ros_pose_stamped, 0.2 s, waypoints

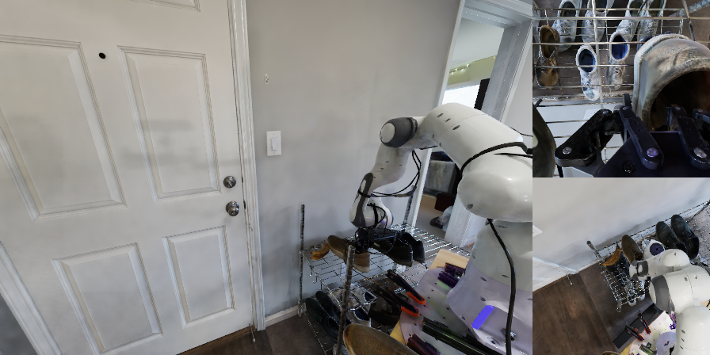R 406 -251 -165, 2 4 -100, 33 94 5, 36. Camera 52 611 516, 80 -54 -27, -57 -82 -4
pose: {position: {x: 0.4064, y: -0.2510, z: -0.1650}, orientation: {x: 0.167, y: 0.986, z: 0.023, w: 0.004}}
gripper: {position: 0.0357}

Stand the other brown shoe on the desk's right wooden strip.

pose: {position: {x: 0.4043, y: -0.2537, z: -0.1648}, orientation: {x: 0.171, y: 0.985, z: 0.020, w: 0.003}}
gripper: {position: 0.0000}
